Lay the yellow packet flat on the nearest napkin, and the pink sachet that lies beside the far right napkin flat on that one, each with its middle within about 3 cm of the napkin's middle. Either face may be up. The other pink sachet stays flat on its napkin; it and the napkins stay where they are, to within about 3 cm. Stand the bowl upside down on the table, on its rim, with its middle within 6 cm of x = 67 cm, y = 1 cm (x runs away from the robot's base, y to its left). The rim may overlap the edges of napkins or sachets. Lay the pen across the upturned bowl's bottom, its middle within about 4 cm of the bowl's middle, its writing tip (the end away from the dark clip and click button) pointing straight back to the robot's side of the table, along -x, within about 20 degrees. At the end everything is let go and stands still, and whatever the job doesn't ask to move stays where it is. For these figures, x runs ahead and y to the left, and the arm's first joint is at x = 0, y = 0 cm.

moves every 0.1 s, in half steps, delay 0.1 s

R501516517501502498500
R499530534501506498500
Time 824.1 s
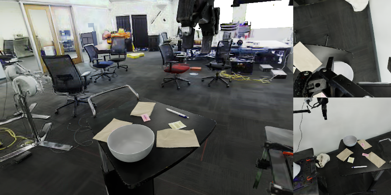C525 R525523343490597476436475427088e646447324

R501550557504510498500
R501562575505512497500
R501560575505510497500
R499562577507510495500
R498562578508510497500
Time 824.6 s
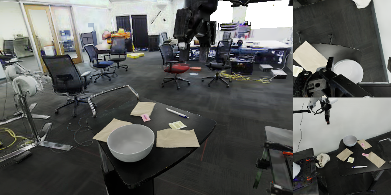C525 R525531352490597478431477431088e644447325

R498564581508510497500
R500566582508510497500
R500568585507510495500
R500568585507510495500
R500568585508510497500
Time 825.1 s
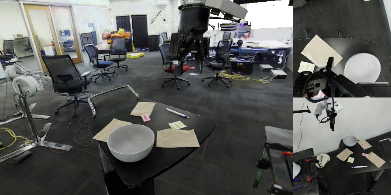C525 R525543365491598482426482436088e637447329

R500568585508510497500
R500568585508510497500
R500568585507512495500
R500568585507512495500
R500568585507512495500
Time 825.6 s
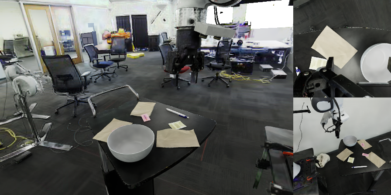C525 R526556379493599486421485441088e630448334

R497568585508512497500
R494566588508512497500
R494566588507512495500
R493566590507512495500
R490566590508514494500
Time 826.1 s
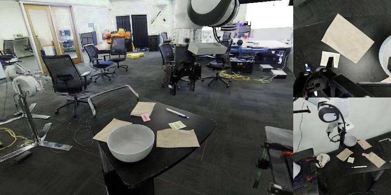C525 R527569392494599489416489446088e621450340

R490566590508514494500
R489572586508514494500
R487576582508516494500
R490578579508516494500
R489584570508514494500
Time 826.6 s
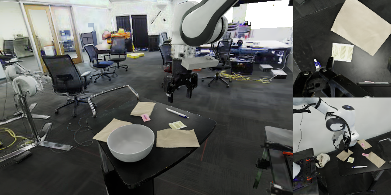C525 R528582405496600493412493453088e612454348

R489588565507514495500
R490590560508512497500
R490564547505510497500
R490560539505508497500
R489554530505508497500
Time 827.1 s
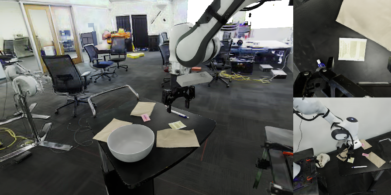C525 R528597412498600496409496459088e602461355

R489552528507508498500
R492548525507506498500
R493538523505504497500
R492530522504504498500
R490524520504504498500
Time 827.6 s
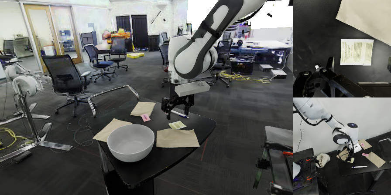C525 R528606414499600497408498462088e597465358

R491522519506504500500
R491520519506504500500
R493520517504504498500
R494520516504504498500
R491518516504504498500
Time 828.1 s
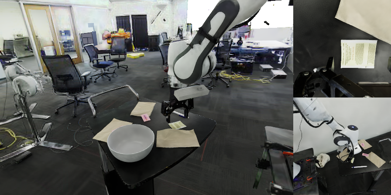C525 R528610414499600497407498463088e595467359

R491512516506504500500
R491506516
R491502516
R492500515
R492500515
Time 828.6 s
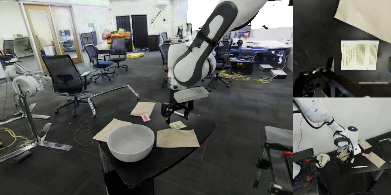C525 R527612415499600498407498464088e594468360

R492500512
R495502509
R499502504
hold
hold
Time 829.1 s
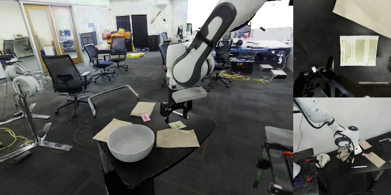C525 R526612416499600500407499464088e593469359

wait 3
R501504496
R502508491
R504510490
R505514488500498500500
R508516485
R508516485
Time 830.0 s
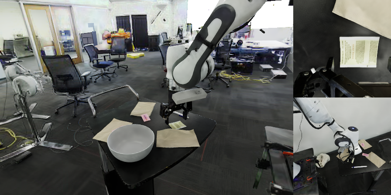C525 R526613416500600500407500464088e593469360

R509516487
R509514489
R508514491
R508516491
R508516491
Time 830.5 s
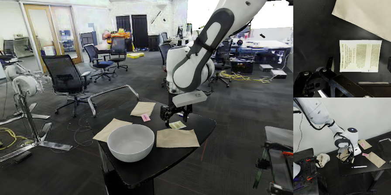C525 R527616415500600500407500464088e591471360

R506516490
R505516491
R505516491
R505518491
R505522491
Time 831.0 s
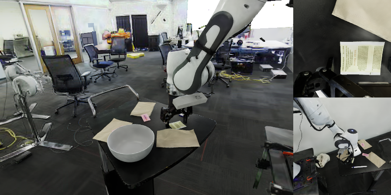C525 R527618415500600501407500464088e591471360

R500500500500500500500
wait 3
R500496500500500500492
R500492500500500500492
R501492498500500500460
R508496497498500499460
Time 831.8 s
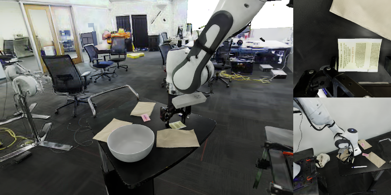C525 R526617416499600501407500464079e591471360

R508496497498500499460
R509502489497500497460
R509484487497500497460
R510462485495500496460
R506442457494500498460
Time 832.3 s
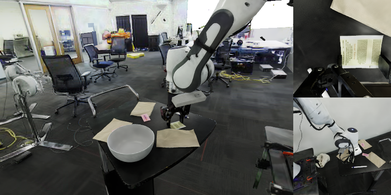C525 R525616417499600502407499464063e591470360

R502424428494500498490
R501434402494500498490
R505452385495502496490
R514472384495502496490
R521484412495502496490
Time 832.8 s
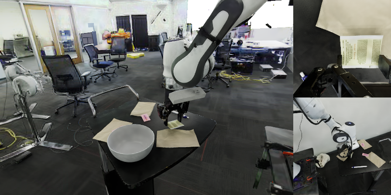C525 R521608406498600501407499464063e594466354

R522498432
R521506449
R518512455
R513512458
R509512463
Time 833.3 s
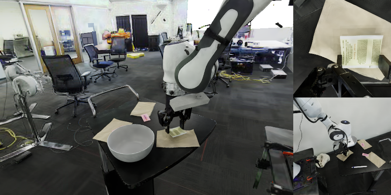C525 R522609395500600500407500465063e594464350

R508512473
R509516481
R509518487
R508522488
R508522488
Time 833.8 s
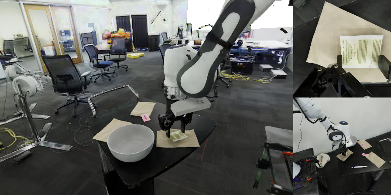C525 R522612392500600500407500464063e593465350

R508518488
R505512488
R505506488
R504502490
R504500490
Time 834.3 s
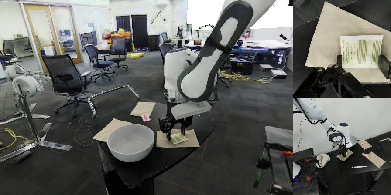C525 R523614392500600500407501464063e592466350

R504500490
R505500491
R505500494
R505498497
R504496498
R503496500
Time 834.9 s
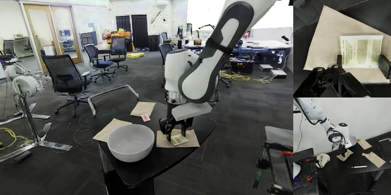C525 R523615391500600500407500464063e592466350

R503494500
R501494498
R501494498
R500496497
hold
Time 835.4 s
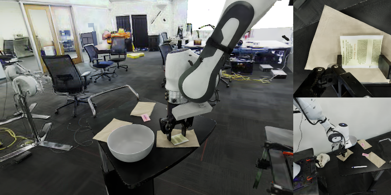C525 R523615391500600500406500465063e592466350

hold
hold
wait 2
R500500500500500500518
R500500500500500500518
R500500500500500500518
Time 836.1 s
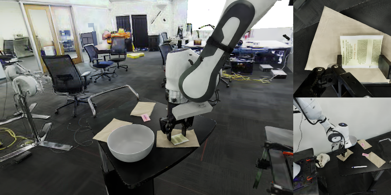C525 R523614391500600500406499465065e592465350

R500500500500500500513
hold
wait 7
R499480504
R498460506
R482448527
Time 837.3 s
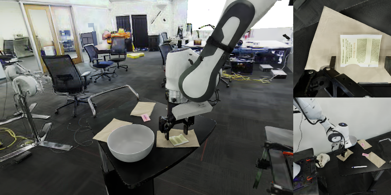C525 R523614391499600500406499465081e593465350

R469442545
R469454547
R459470562498500496491
R452486573497500495491
R446496577498500493492
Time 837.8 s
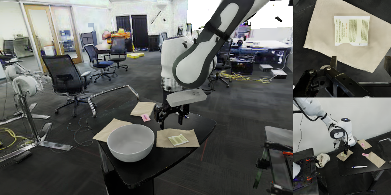C525 R518604397497600500406498465076e595464350

R438508586498500493495
R431516588500500494495
R431522588498500496495
R429524590498500496495
R428526591497502495494
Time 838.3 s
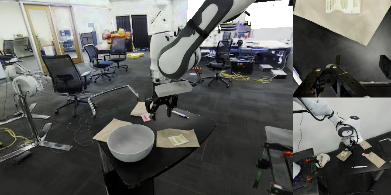C525 R508602410497600501406498465066e590469355

R431526588497502495495
R434528581497500495500
R441530570
R449530559
R456530550
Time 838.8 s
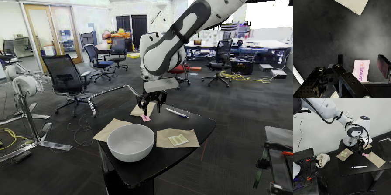C525 R499603423498600500406498465061e584478361

R464526541
R471528533
R476530527
R482532524
R484534521
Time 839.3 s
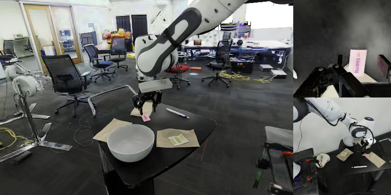C525 R494605428498600500406498465061e581485364

R486534519
R487532518
R490526515
R492520512
R494516510
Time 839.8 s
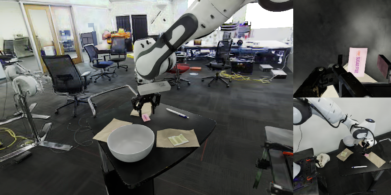C525 R493608430498600500406498465061e579488365

R495514509
R495514509
R492512509
R491508508
R493504505
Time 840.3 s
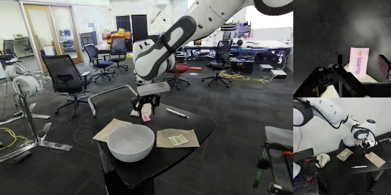C525 R493610430500600499406500465061e578490366

R496500502
hold
R501496498
R501496498
R504498498
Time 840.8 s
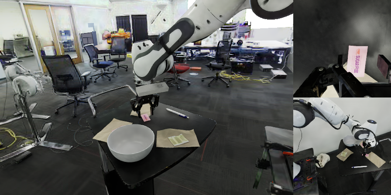C525 R492610431500600499406499465061e578492367

R504498498
R504498498
R504498498
R504498498
R504498498
R504498498
R504498498
R504498498
R504498498
R504498498
R504498498
R504498498
R501504498501502498500
R501508498
R500514500
R497518500503504500500
R495522503
R492526503
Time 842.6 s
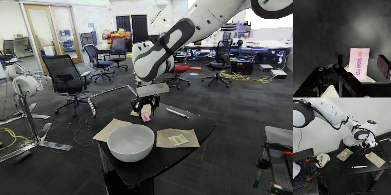C525 R493611430501600498406500465061e578491367

R488526505503506503500
R486528507503504503500
R485530508503504503500
R485530508503504503500
R482530508505504504500
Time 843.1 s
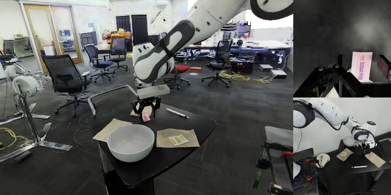C525 R494613430502600498406501466061e577492367

R481530510505504504500
R479530511505504504500
R479530511505504504500
R477530511505504504500
R477532511506504505500
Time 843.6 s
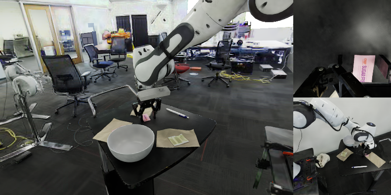C525 R494615429502600497406501466061e577493367

R477536511506504505500
R477540511505504504500
R481544510505504504500
R481548510505504504500
R500500500500500500500
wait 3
R500498500500500500460
R500498500500500500460
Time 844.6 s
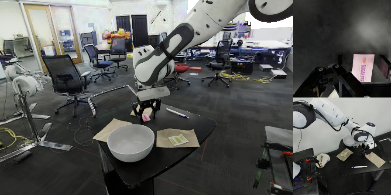C525 R494615430502600498406501466060e577493367

R500498500500500500460
R501502498500500500460
R502484501500502500460
R503464503502502501467
R499444528503504503467
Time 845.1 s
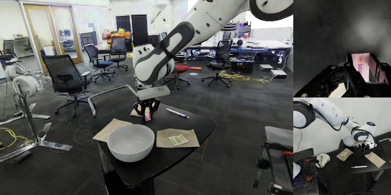C525 R494614430501600498406500466033e577492367

R497428555503504503467
R495442581
R491462598
R484486600
R478504579
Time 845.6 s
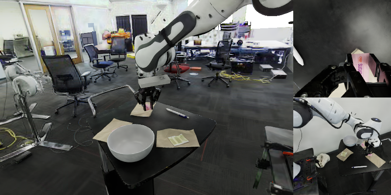C525 R495604439500600498405500468033e580491369

R472528566
R469540553
R466542548
R469538545
R472530542
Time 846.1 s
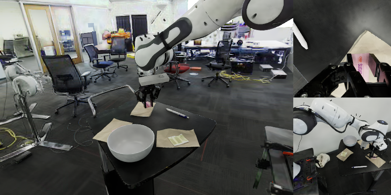C525 R495606448501600498405500468033e579498374

R474526533
R476524524
R477524517
R477526514
R478526513
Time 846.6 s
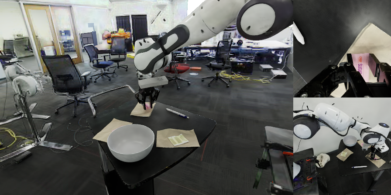C525 R495610451501600498405501468033e578504376

R478520513
R480516514
R480510514
R480508514
R480506514
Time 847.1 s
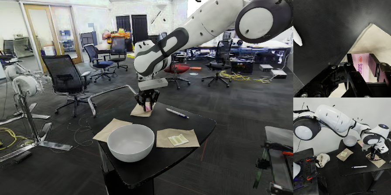C525 R494613451502600498405501468033e578506377

R480506514
R481506513
R482502511
R488496508
R493496505
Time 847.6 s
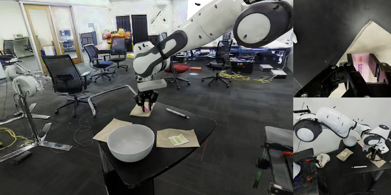C525 R492614452500600499405500467033e577508377

R499496502
R502496501
R503496500
R503496497
R503498497
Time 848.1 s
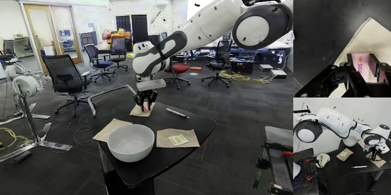C525 R492614453500600499405500467033e577510377

R503498497
R503498497
R503498497
R503498497
R503498497
hold
R503498497
R503498497
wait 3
R503498497500500500518
R503498497500500500518
R501498498500500500518
R500498500500500500512
hold
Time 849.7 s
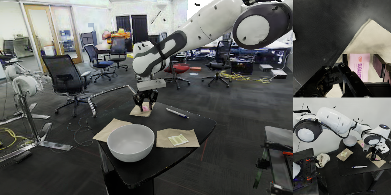C525 R492613453500600499405500467049e577509377

hold
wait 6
R500478500499492502500
R500454500499482502500
R497422492497468503500
R498398485495460503500
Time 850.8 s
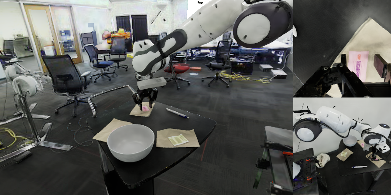C525 R491611453500600499407499462051e577507377

R493400465493454502500
R490410448493450502500
R489438443493448502500
R492460442493446502500
R492478442494446500500
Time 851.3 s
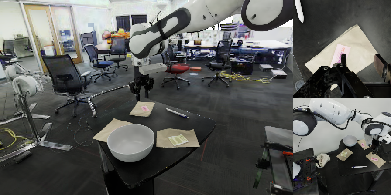C525 R488594447498600495422495437051e579498374

R492486442494444500500
R490490438496444502500
R487492436496446502500
R486494432496446502500
R484494427496446502500
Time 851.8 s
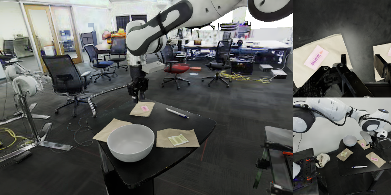C525 R484592434499600490448491415051e580494372

R481496425496446502500
R481496425497446503500
R478498425499446502495
R480498426499444502495
R478498425499444502500
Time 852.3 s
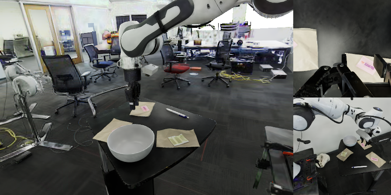C525 R479592418500599486480486403048e579491369

R478496428499446502500
R486496453500462503500
R486494461502466501500
R489494470502468501500
R489494470502470501500
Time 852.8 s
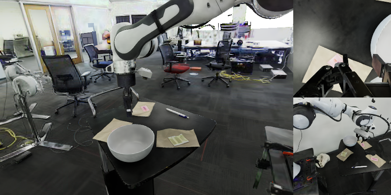C525 R475593405503599483508483402046e578491366

R490494475502474501500
R489496479502478501500
R491496486503482503500
R491496489503484503500
R492498491503484503500
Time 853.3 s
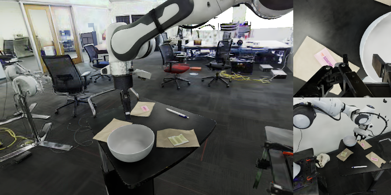C525 R474592399505598482522482404046e577491365

R491496492504486501500
R489496491504486501500
R490496494504488501500
R491496498503492500500
R495496503503494500500
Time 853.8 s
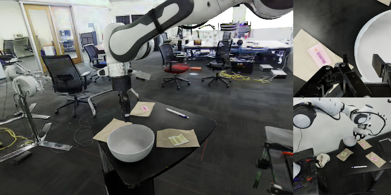C525 R473593395506598482529481406046e577491364

R495496509
R494496510
R492496512
R492496512
R492496509
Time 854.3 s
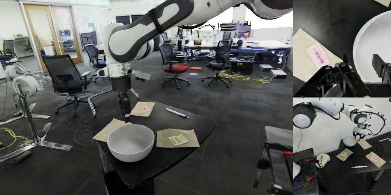C525 R473593395507598483531482407046e576491364

R492496509
R493498508
R495500506
R497504503
R497506500
